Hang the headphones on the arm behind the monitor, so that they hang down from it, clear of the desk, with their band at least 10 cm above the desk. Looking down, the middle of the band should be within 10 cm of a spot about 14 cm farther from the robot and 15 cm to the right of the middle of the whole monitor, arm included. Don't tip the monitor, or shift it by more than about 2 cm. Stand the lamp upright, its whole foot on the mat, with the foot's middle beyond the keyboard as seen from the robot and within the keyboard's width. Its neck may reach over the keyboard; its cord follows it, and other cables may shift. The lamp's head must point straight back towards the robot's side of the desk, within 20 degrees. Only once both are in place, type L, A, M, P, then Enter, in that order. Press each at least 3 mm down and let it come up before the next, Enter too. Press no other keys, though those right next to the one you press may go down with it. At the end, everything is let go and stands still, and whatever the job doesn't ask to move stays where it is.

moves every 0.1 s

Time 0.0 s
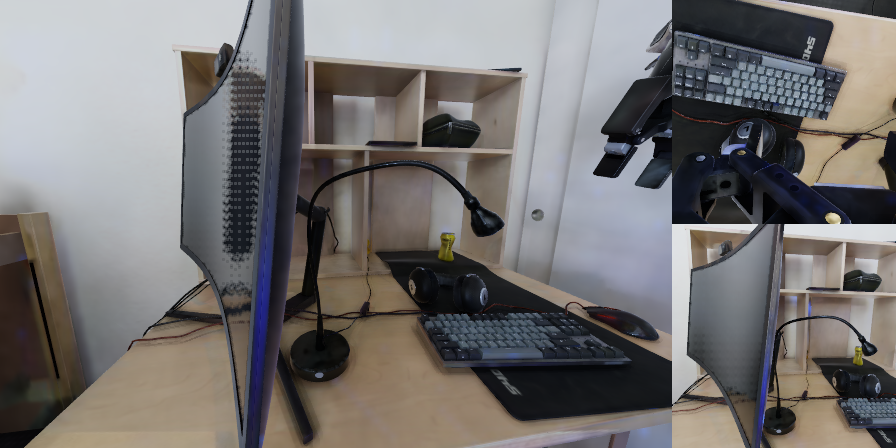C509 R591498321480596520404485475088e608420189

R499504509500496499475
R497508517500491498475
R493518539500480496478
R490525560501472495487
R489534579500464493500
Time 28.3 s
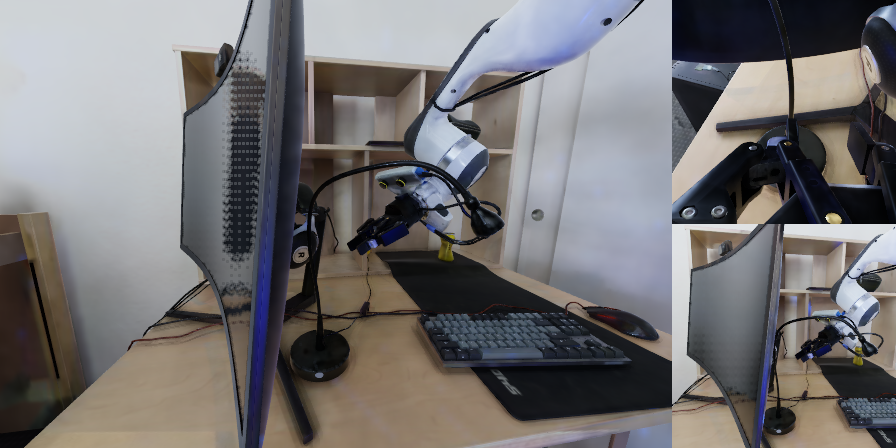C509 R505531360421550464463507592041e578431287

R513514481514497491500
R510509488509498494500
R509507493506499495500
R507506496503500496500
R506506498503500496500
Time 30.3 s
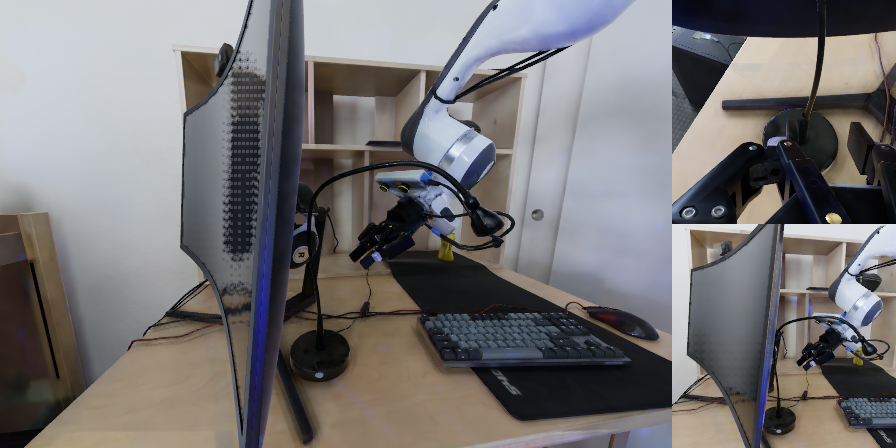C509 R504536353424556467460500592041e576427281

R445537482495501511500
R446539483496501510500
R452533488497501507500
R456526492498502505500
R464517498499502504500
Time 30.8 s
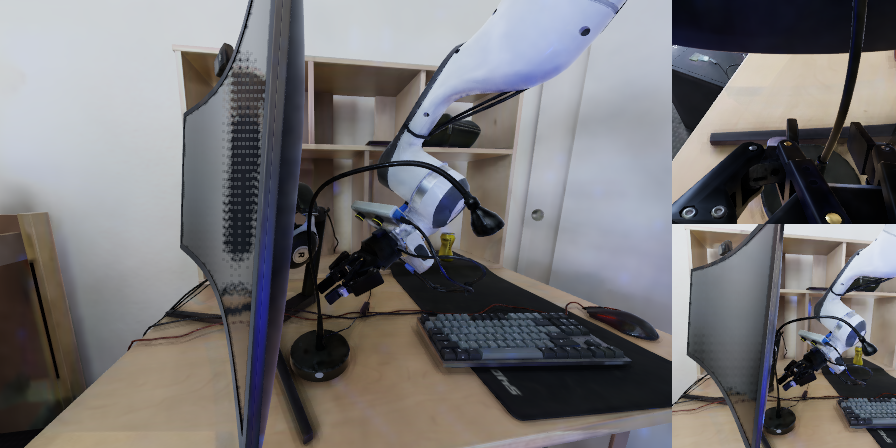C509 R488549344421549464459501591041e570433286

R470511502500502503500
R480506506500502503500
R486503509500502503500
R490501510499503503500
R491501510499503503500
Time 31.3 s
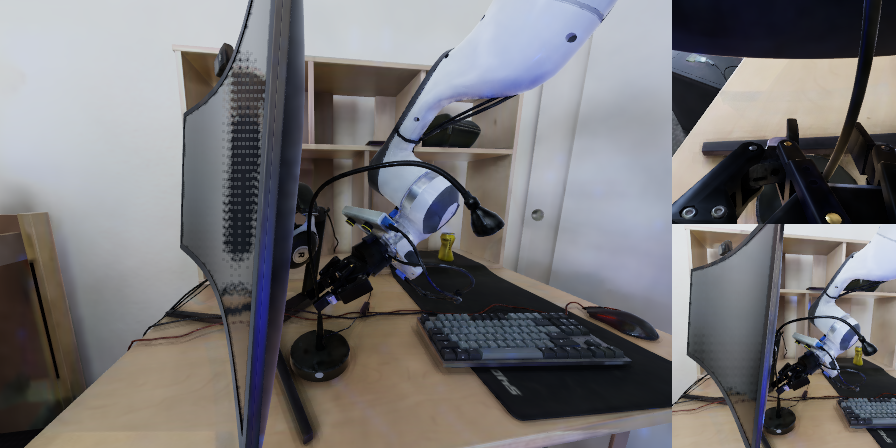C509 R484550343421549464459501591041e568435287

R491501510499502503500
R491501509499502503500
R493502508499502503500
R495501505
R497500503
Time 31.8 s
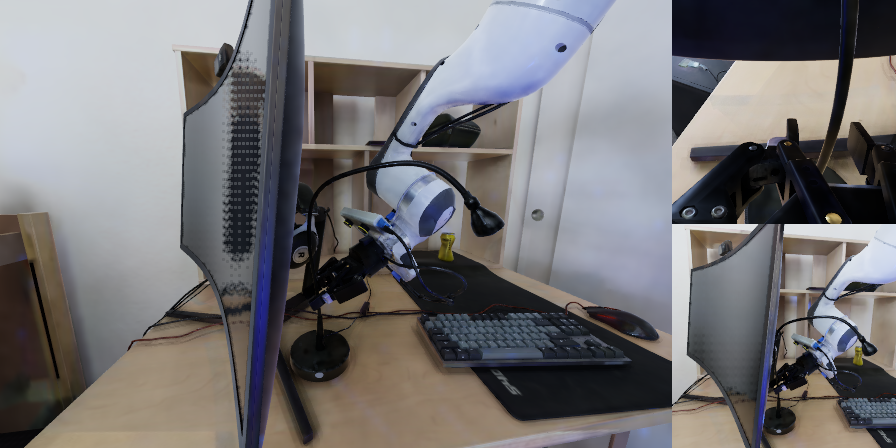C509 R482551345419547465461500592041e568436288

hold
R500498500
R501498499
R501498498
R501498498
R501498498
R501498498
R501498498
R501498498
R501498498
R501498498
R501498498
R501498498
R501498498
R501498498
R501499498
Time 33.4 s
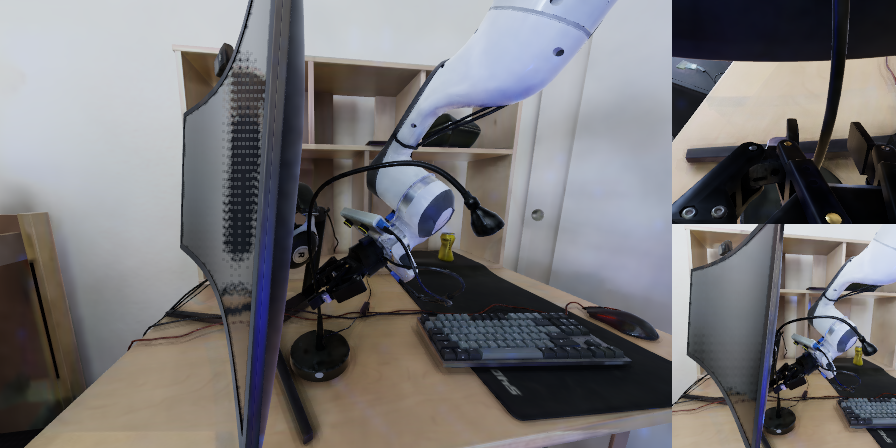C509 R481551346418547466461500592041e568437288

R501499498
R501500498
R501500498
hold
hold
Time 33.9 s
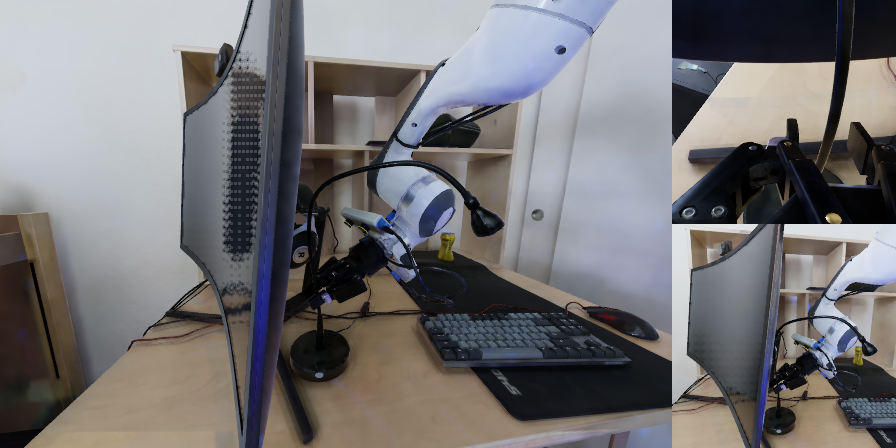C509 R482551345418546465461500592041e568437288

hold
hold
hold
R500500501500500499460
R500500501500500499460
R500501501500500499461
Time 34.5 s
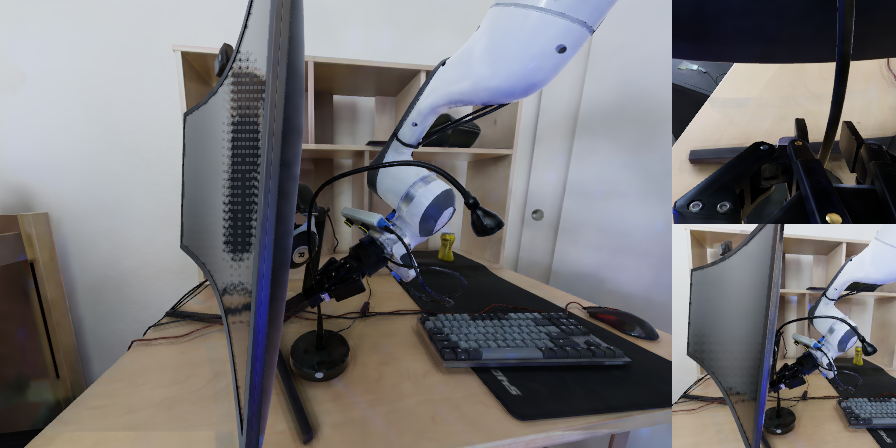C509 R482550345418546465461500592025e568436288

R500501501500500499470
R500501500500500499479
R500501500500500499488
R500501501500500499492
R500501501500500499492
R500501501500500499492
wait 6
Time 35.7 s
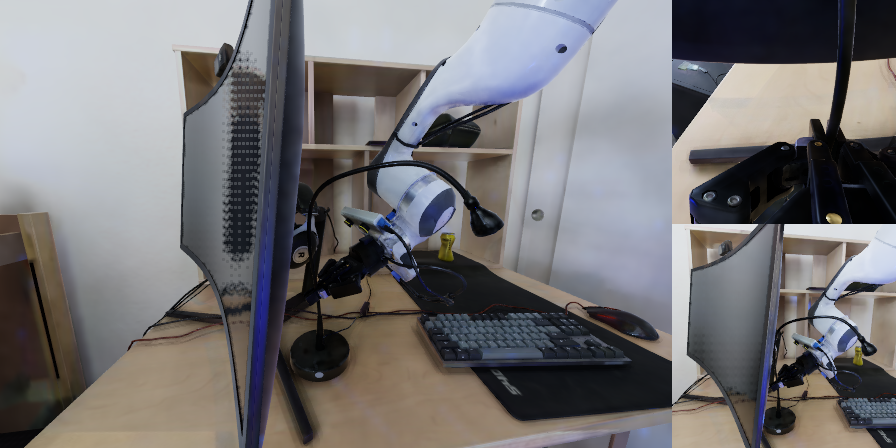C509 R482550345419546465461500592008e568436288

R502491501
R503482501
R506467504
R508453506
R518449520500506502492
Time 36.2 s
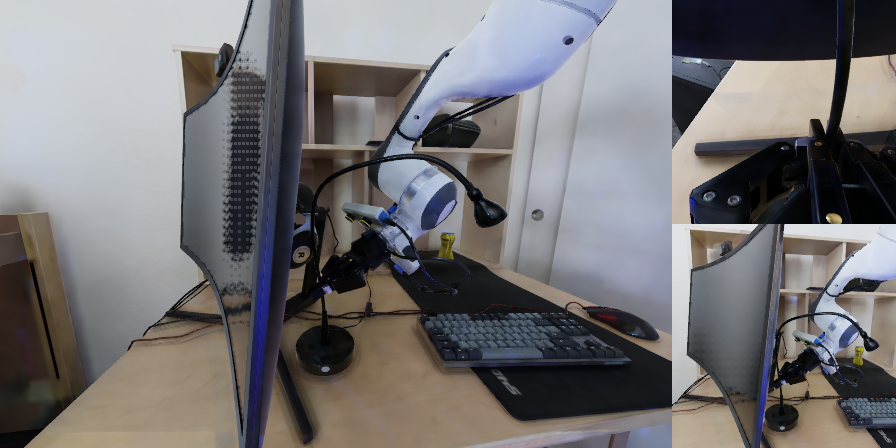C509 R484547347420550465461501592008e570435287

R528449532500510503492
R542459546499514504492
R553469557499516505492
R557476563499518506492
R556478568499519506492
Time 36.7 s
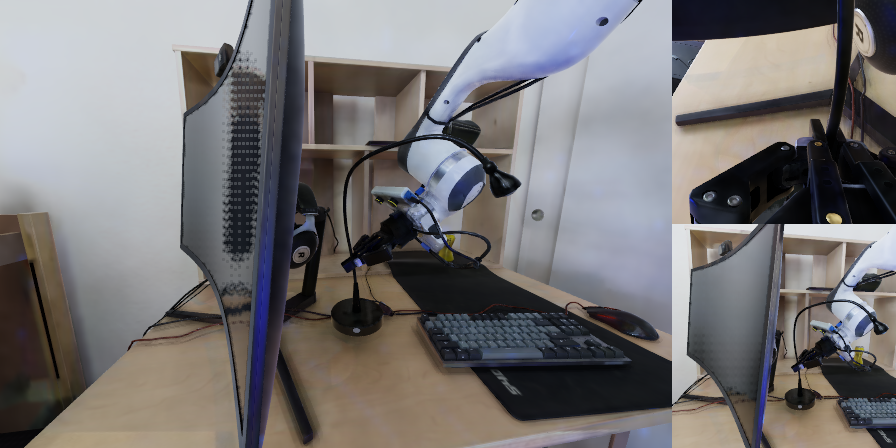C509 R503541365417552481477500597008e576431286

R553478569499519507492
R550479571499519507492
R551481570499519508492
R554484569500519508492
R559486566500520507492
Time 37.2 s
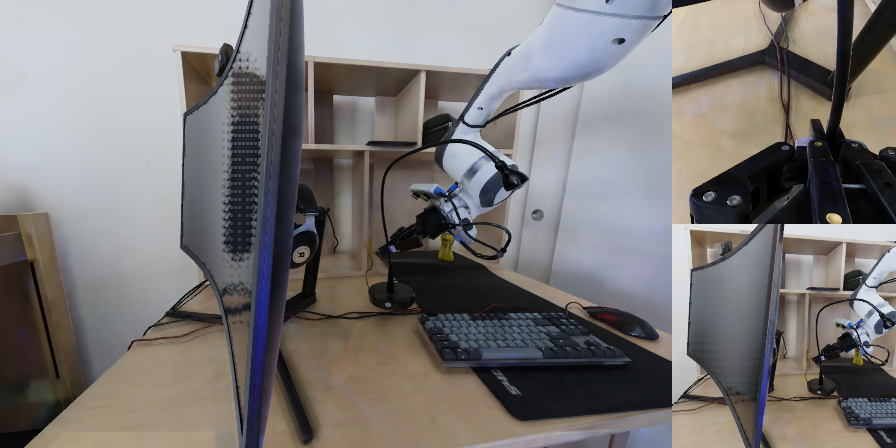C509 R527539387415552501501500600008e584433290

R562487564501520507492
R566488561501520507492
R568488559502520506492
R570489557502520506492
R572489556502520506492
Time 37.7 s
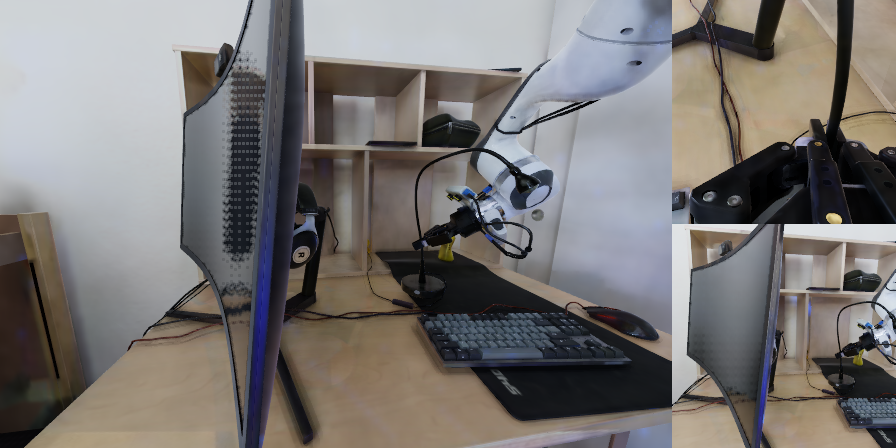C509 R556540405417552521525500597008e592437295

R572489556502520506492
R573490556502520506492
R572490556503520505492
R572490556503519505492
R562493551503517505492
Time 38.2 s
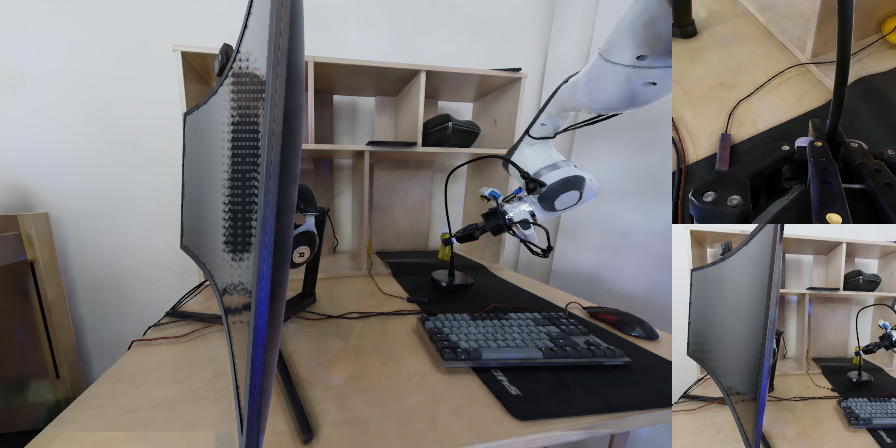C509 R585542420425552540547500588008e600443299

R554495547503515506492
R534507537504510506492
R518517529504507505492
R506518522503504505492
R500515519504503505492
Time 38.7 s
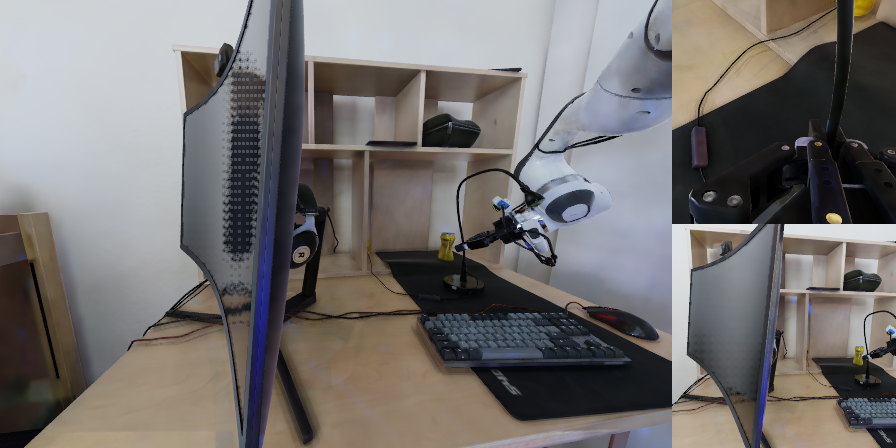C509 R597549426429552547556502583008e604450303

R498506518505502505492
R500500500500500500492
hold
hold
hold
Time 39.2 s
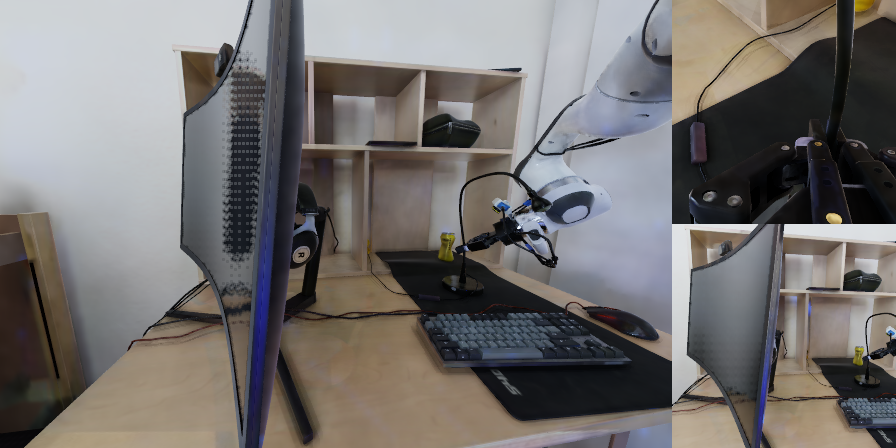C509 R597550426429553546555502583008e604451303

hold
hold
R499499500500500501516
R499499500500500501516
R499499500500500501516
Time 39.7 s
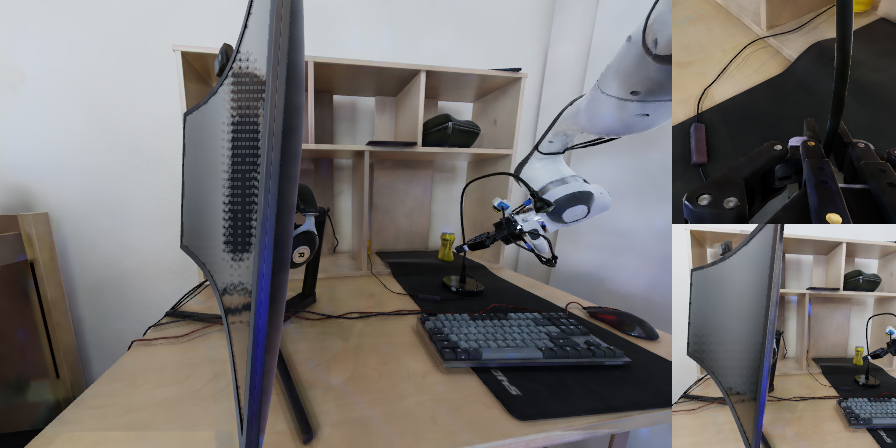C509 R597549426429553547556502583019e604451303

R499500500500500500508
R500503499
R500504499
R501505499
R501505499
R501504499
R501504499
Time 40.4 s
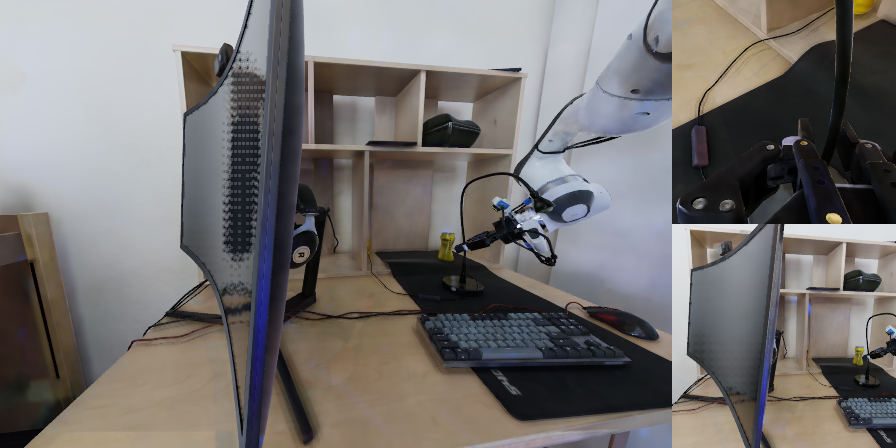C509 R597549426429552546556502583024e604450303

R501503500
R508497496
R515492492
R528482483
R538473474
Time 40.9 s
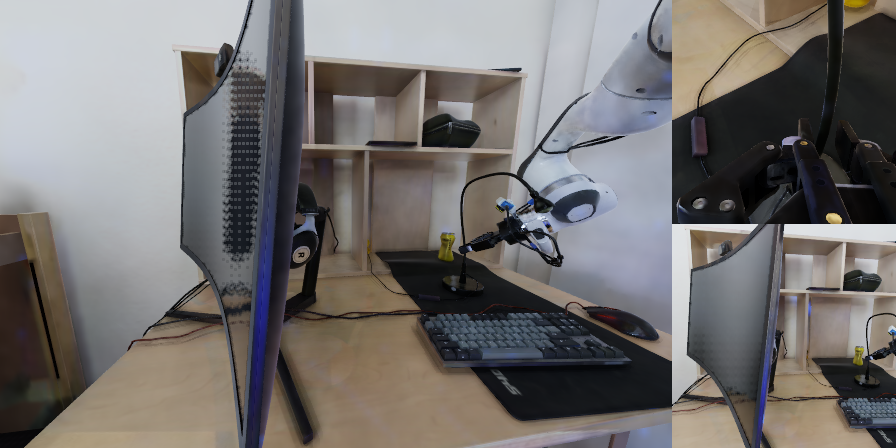C509 R601549425430554547556502583024e605449302

R541478457501502501500
R540487442502504502500
R534506427502506502500
R528520418502508502500
R520525413502511501500
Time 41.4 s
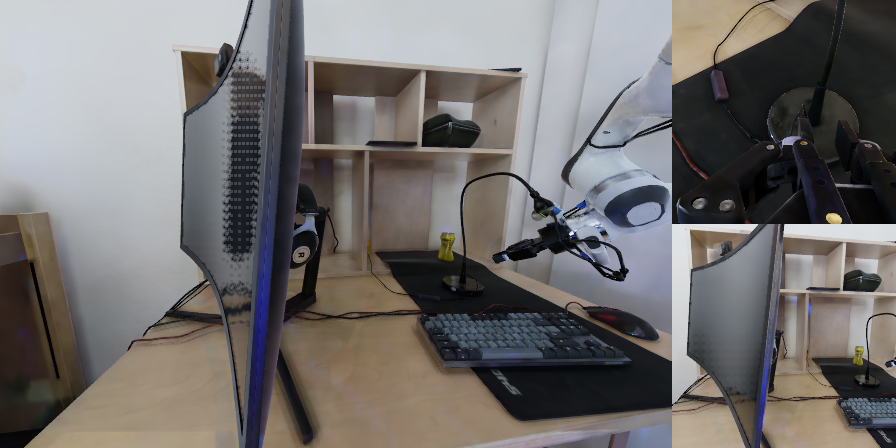C509 R616551408433555550561502579024e610441296

R514527412502514500500
R499520411500518498500
R484512411499521496500
R466500413497523494500
R451492416495524493500
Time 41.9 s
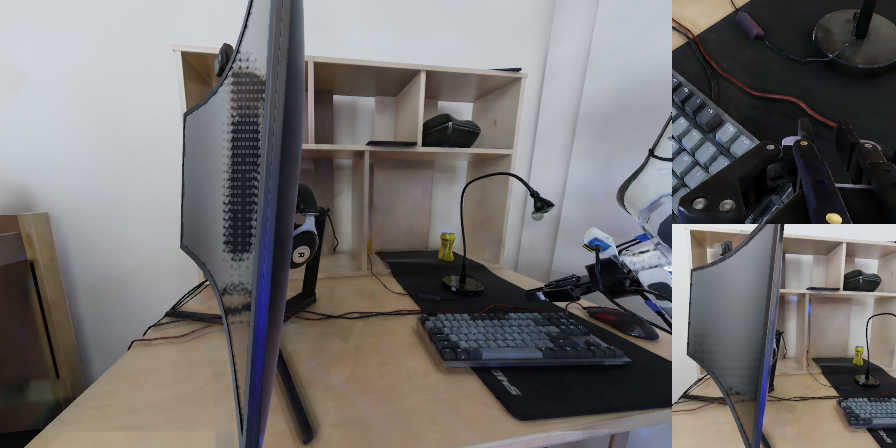C509 R616566375449559563579503561024e608429285

R446486422494523493500
R447484428494521494500
R458483440496518495500
R469485451497515496500
R482486466499511497500
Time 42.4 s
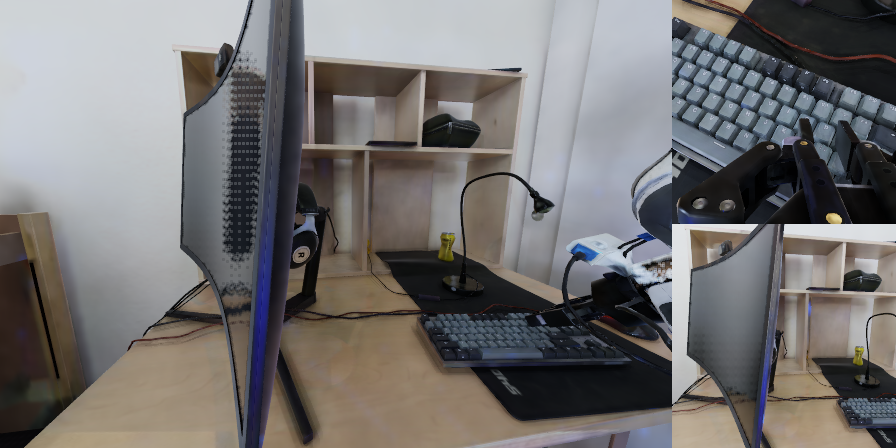C509 R598565351468568566591502541024e598416269

R490487478500509497500
R497488490502506498500
R500489498502504498500
R501490502502502499500
R502491504502502499500
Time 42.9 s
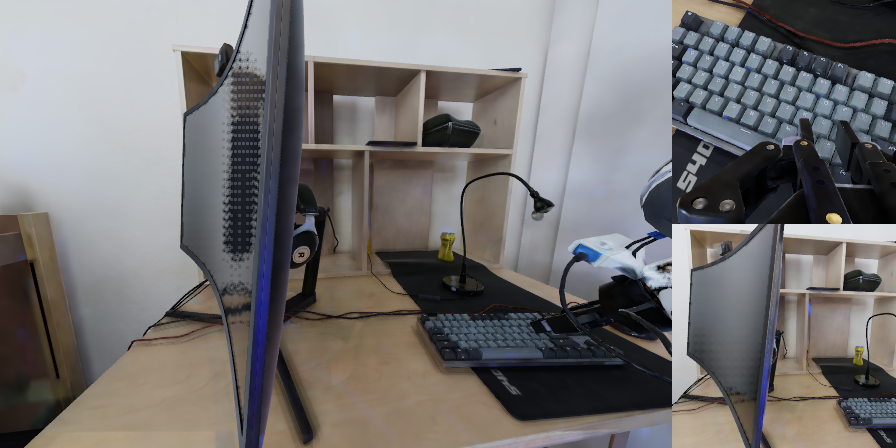C509 R595564346472569567593502537024e597414264

R501491504502502499500
R501491504502502499500
R501492504
R501494503
R501496501
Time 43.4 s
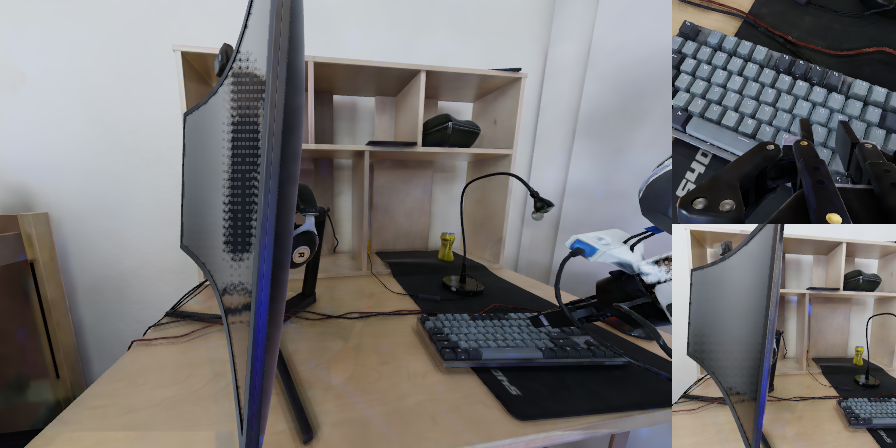C509 R595562347474568568593501536024e596414263

hold
R502501499
R502502499
R502502500
hold
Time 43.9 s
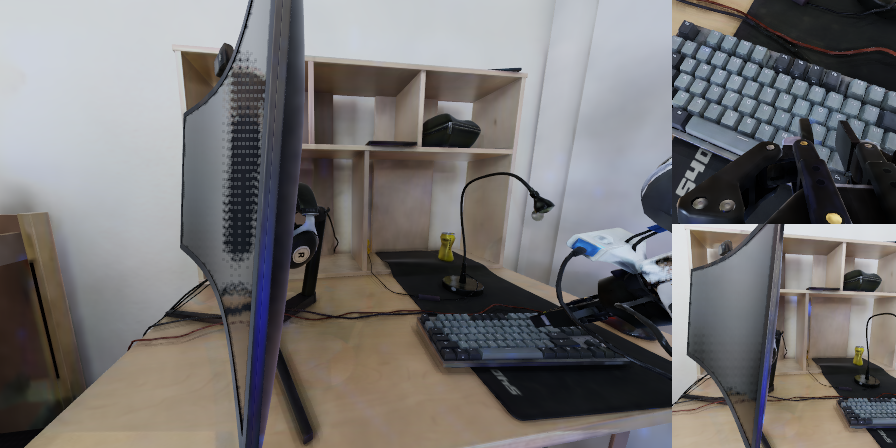C509 R596562347474568568594500535024e597413262

hold
hold
hold
R497504504500500500476
R495507506500500500476
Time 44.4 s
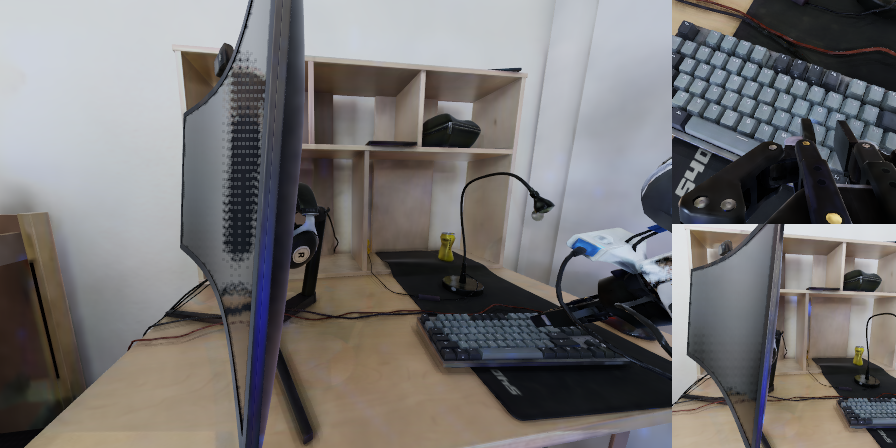C509 R596562347474568568594500535021e596413262

R493513509500499500479
R492519511500499500488
R494522516
R496524519
R497523519
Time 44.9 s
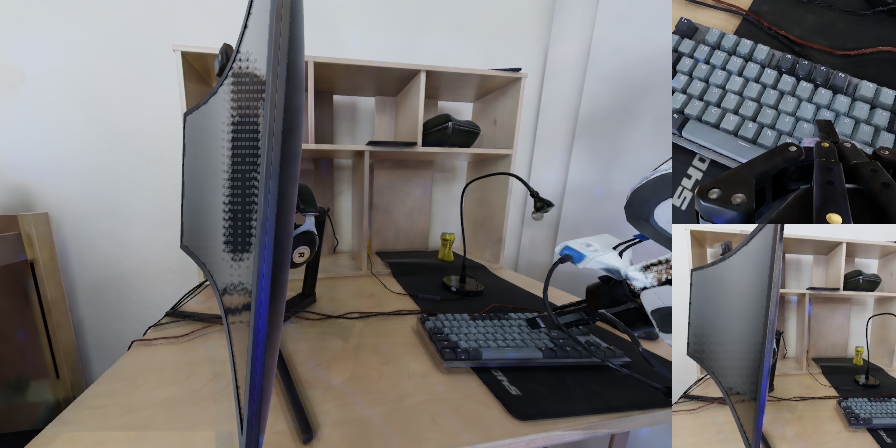C509 R594566349474568568594500535000e595415267

R498521517
R498520514
R498518511
R498517508
R498517507
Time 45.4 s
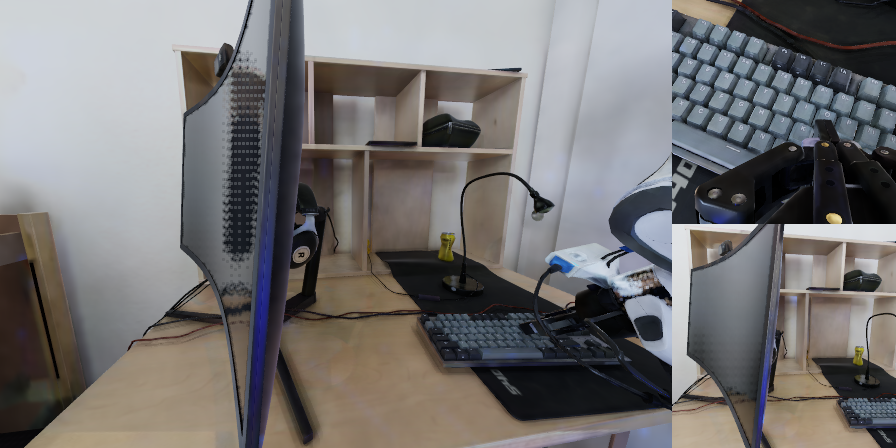C509 R594570352475569568593500536000e595419273

R498514506
R498511506
R498508506
R498506506
R499505505
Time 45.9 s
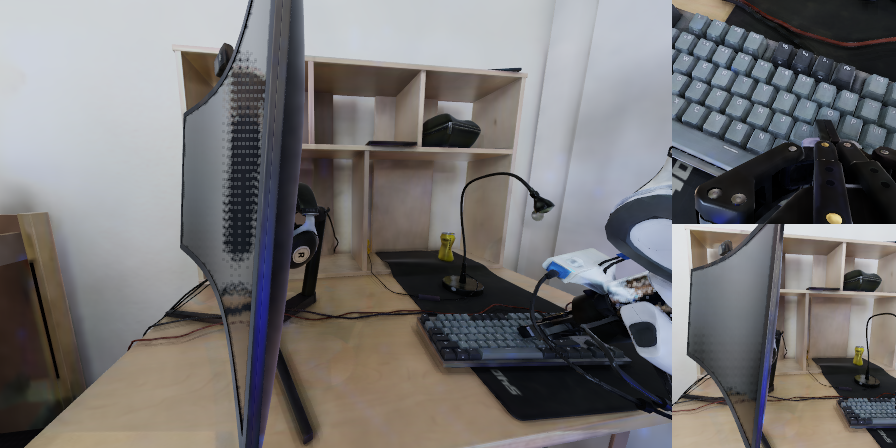C509 R594573352474569568593500536000e594420275

R499504503
R499503502
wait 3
R500493500
R500484500
R493478499500499500500
R486472498500497500500
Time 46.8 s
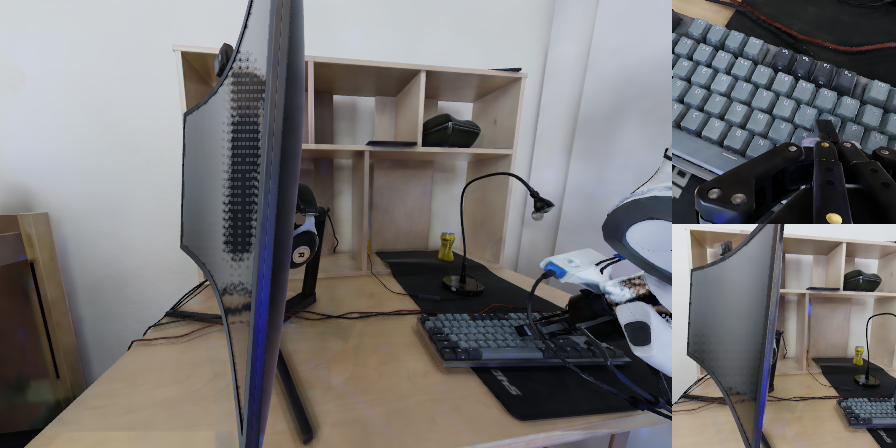C509 R593572354473568569593500536000e594420276

R470474494499493500500
R456477489499489500500
R441483484498485500500
R432487480498482500500
R433490479498482499500
